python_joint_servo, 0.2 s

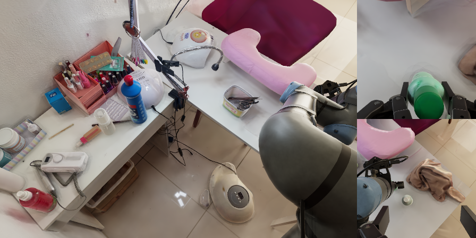R joints -72 -55 -112 -77 82 14, 376 -361 412, 45 0 -89, 2 -100 1, 88. L joints -132 -126 -90 -45 101 -50, 472 -232 49, 25 3 -97, 14 -99 0, 44. Camera 53 306 867, 49 -3 -87, -5 -100 0
right.servo_j([-1.255, -0.952, -1.961, -1.345, 1.430, 0.252])
right.gripper.move(0.088)
left.servo_j([-2.300, -2.194, -1.566, -0.784, 1.770, -0.870])
left.gripper.move(0.044)

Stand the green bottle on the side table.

left.servo_j([-2.301, -2.210, -1.574, -0.761, 1.770, -0.869])
left.gripper.move(0.004)
